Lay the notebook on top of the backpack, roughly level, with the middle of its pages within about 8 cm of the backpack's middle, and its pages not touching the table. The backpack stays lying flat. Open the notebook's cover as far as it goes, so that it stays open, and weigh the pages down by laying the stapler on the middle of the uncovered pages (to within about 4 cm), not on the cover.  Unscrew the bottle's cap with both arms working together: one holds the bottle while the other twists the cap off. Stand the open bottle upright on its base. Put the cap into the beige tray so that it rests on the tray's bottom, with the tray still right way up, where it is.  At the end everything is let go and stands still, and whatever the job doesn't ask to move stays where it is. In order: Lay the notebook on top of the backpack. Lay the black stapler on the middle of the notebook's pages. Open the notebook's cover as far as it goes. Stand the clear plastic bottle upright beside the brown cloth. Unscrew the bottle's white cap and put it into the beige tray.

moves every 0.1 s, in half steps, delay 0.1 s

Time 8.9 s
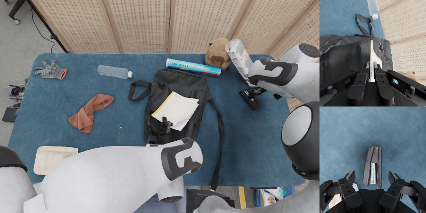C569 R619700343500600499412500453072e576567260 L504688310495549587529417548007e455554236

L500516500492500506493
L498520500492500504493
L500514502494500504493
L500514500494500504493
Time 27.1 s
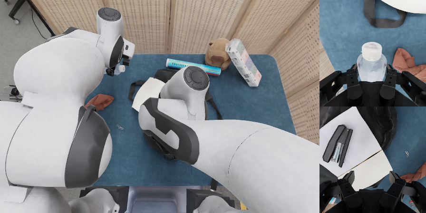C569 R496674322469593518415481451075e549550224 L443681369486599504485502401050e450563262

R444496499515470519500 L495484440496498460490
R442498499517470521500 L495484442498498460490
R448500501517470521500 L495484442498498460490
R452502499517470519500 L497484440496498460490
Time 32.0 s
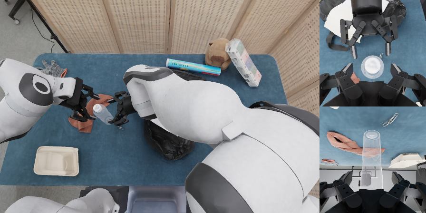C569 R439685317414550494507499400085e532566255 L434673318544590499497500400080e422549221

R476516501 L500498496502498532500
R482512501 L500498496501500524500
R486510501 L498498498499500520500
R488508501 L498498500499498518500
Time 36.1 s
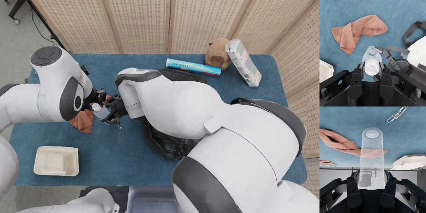C569 R433689317414550494507500400050e528570258 L434667317500600500589500546029e435549211

hold
hold
L487482485
L472462471496500500490
L454468456496502498490
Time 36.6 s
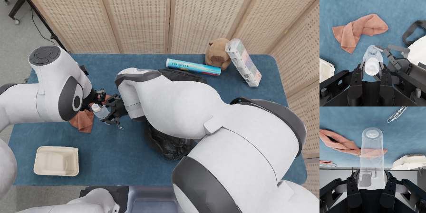C569 R433689317414550494507500400050e528570258 L432664314500600499589500546029e435550208

L445488453496504498490
L445518453496504498490
L447522455494504498490
L450520461494504498490
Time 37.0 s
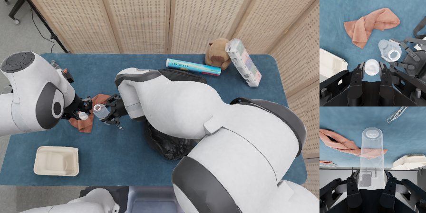C569 R433689317414550494507500400050e528570258 L422665305502600495590500544029e434551201

L448524461494504498490
L448526461496504498490
L450528459496504498490
L450526461496504498490
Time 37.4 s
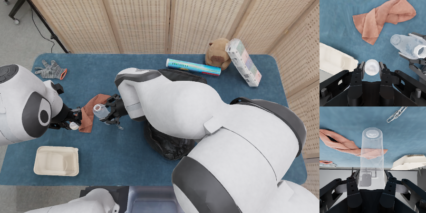C569 R433689317414550494507500400050e528570258 L411671296504599490591500542029e434551200

L448526461494506498490
L446528461494506498490
L448530461494504498490
L448528461496504498490
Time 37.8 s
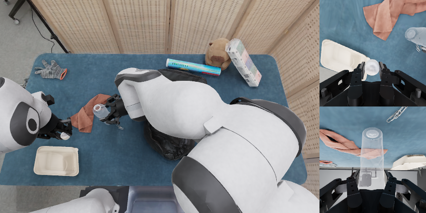C569 R433689317414550494507500400050e528570258 L401677287506599485592501539029e433551202

L448528461494504498490
L446528461494504498490
L448530463494504498490
L448528463496504498490
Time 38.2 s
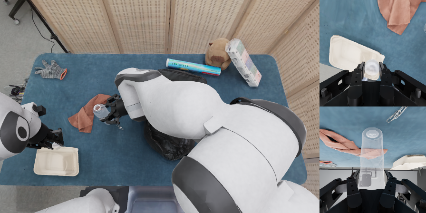C569 R433689317414550494507500400050e528570258 L391683279507598480593500536029e431550206

L448528461494506498490
L454538464494506498490
L460546468494504498490
L473554477
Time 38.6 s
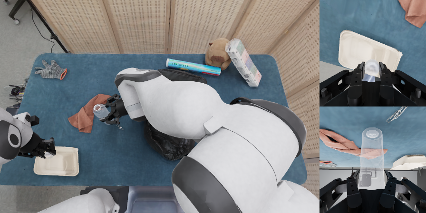C569 R433689317414550494507500400050e528570258 L383690271508597475594500533029e427549214

L481556485
L494554492
L500548494
L500536498
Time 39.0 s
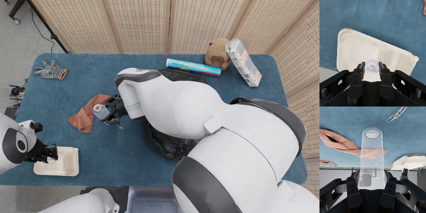C569 R433689317414550494507500400050e528570258 L381701268508596475594500533029e422550224

L498518500
L498516500
L498516500
L500522498
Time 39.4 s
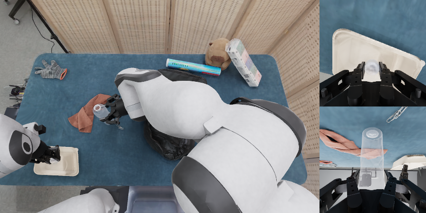C569 R433689317414550494507500400050e528570258 L381705267508596475594500533029e420550230

L500518500
L500514500
L498514500
L498516500
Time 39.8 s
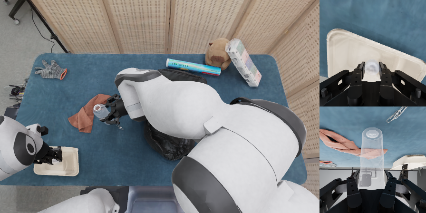C569 R433689317414550494507500400050e528570258 L381709267508596475594500533029e418551234

L498512502
L500504502
hold
hold
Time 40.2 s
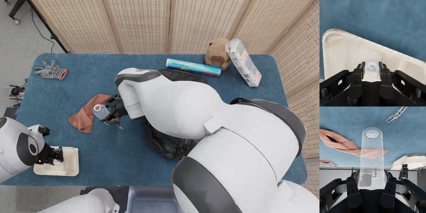C569 R433689317414550494507500400050e528570258 L381710267508596475594500533029e417552236

hold
R500498500500500500535 L498498502500500500516
R500498500500500500535 L498498502500500500516
R502498500500500500535 L498498500500500500516
R502498500500500500528 L500498500500500500510
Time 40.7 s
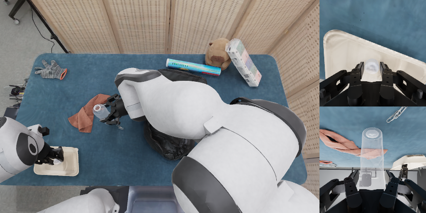C569 R433689317414550494507500400065e529569258 L381710267508597475594501533044e418551235

R502498500500500500520 L498470506
R500498500500500500512 L497442514
R520488503 L493424518
R538478504 L493432514
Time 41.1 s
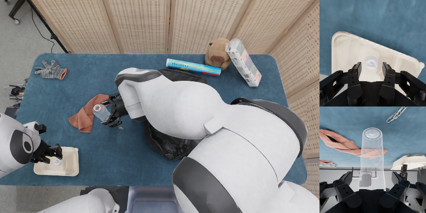C569 R434689317414551494507500400085e529568257 L380700270508597476595500533045e421550227

R534478502 L496466506
R526484499 L496470508
R518490497 L496468508
R526486501 L495458512
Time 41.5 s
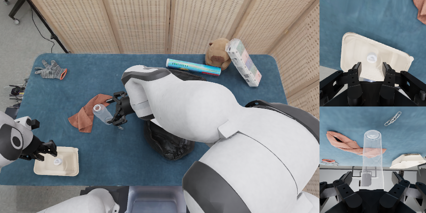C569 R440685318414551494507500400085e533566255 L380693272508597476595500533045e424549219

R522484503 L496470506
R518490499 L498490502
R514492499
R514490501
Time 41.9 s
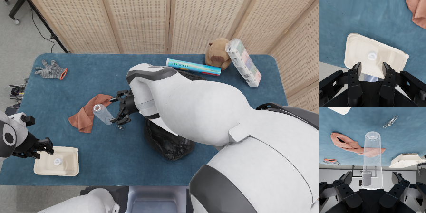C569 R444683318414551494507500400085e535564253 L379689272508597476595500533045e426549215

R514490501
R512494499
R512494499
R512492501
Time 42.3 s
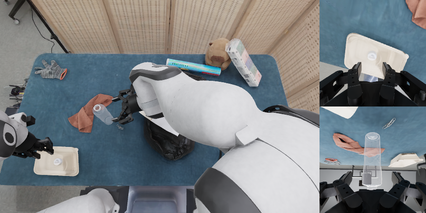C569 R447681318414550494507500400085e536563252 L379689272508597475594500533045e426549215

R508494500
hold
hold
hold
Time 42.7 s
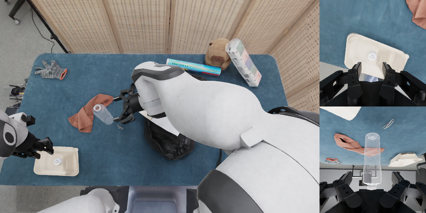C569 R448681318414550494507500400085e537562251 L379689272508597475594500533045e426549215

hold
hold
hold
hold
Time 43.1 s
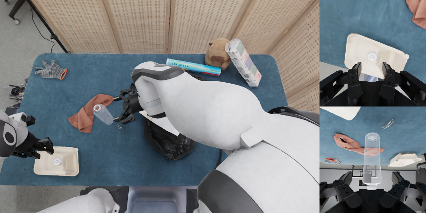C569 R448681318414550494507500400085e537562251 L379689272508597475594501533045e426549215

hold
hold
hold
hold
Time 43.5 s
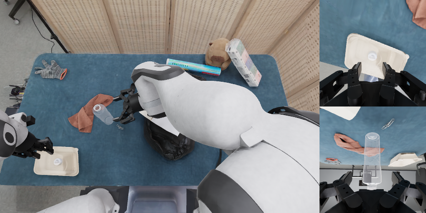C569 R448680318414550494507500400085e537562251 L379689272508597475594501533045e426549215

hold
hold
hold
hold
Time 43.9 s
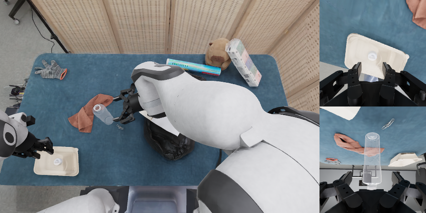C569 R448680318414550494507500400085e537562251 L379689272508597475594501533045e426549215

done
